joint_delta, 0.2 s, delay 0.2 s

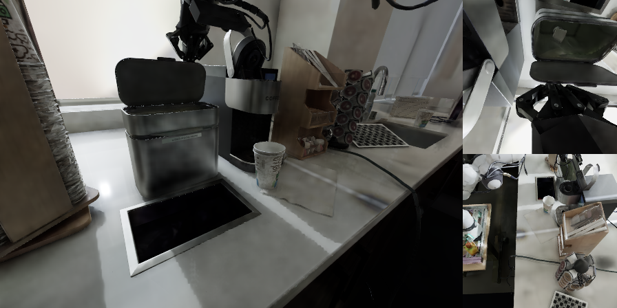R joints 15 43 8 -48 -15 118 17, 826 256 314, 48 4 -87, -10 100 -1, 1. Camera 277 484 320, 73 -54 -42, -57 -82 5

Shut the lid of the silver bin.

R491397523375533431509553
